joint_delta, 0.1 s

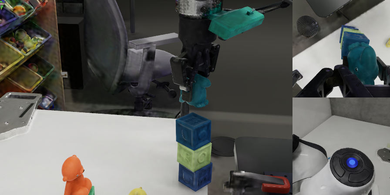R joints -20 -1 -24 -156 -1 155 -9, 294 -278 226, 0 -1 -100, 55 84 0, 47. Camera 295 493 569, 12 -90 -42, -99 -13 0

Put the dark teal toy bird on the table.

R506556508567548484472459
